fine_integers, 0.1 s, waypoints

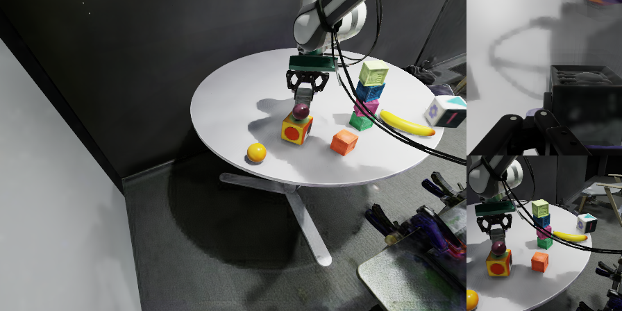R 705 36 79, 0 1 -100, 67 74 1, 54. Camera 142 540 540, 66 -24 -71, -42 -90 -9
70519,3572,7911,-11357,-29286,-161,5433

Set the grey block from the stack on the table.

71403,3395,4029,-11882,-29059,13,1444
